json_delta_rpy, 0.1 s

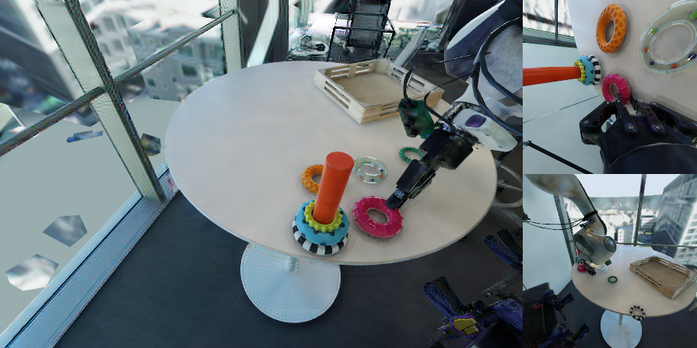R 440 136 23, -6 72 -69, 6 -69 -72, 26. Camera 291 530 438, 61 -34 -71, -49 -87 0

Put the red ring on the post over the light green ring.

{"arm": {"position": {"x": 0.5, "y": -0.1, "z": 11.7}, "rotation": {"roll": 0.0, "pitch": 0.1, "yaw": -0.1}, "grip": 0.00}}
